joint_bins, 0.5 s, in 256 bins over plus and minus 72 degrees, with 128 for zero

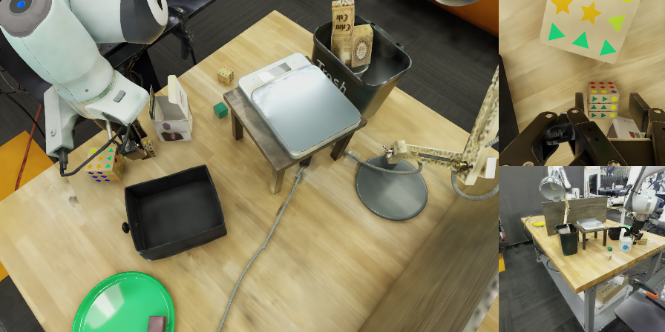R joints -16 28 -7 -134 31 161 -112, 449 -206 34, 5 9 -100, -86 51 0, 49. Camera 852 -312 618, -30 34 -89, 75 66 0

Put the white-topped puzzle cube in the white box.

129 124 126 126 126 126 129 1
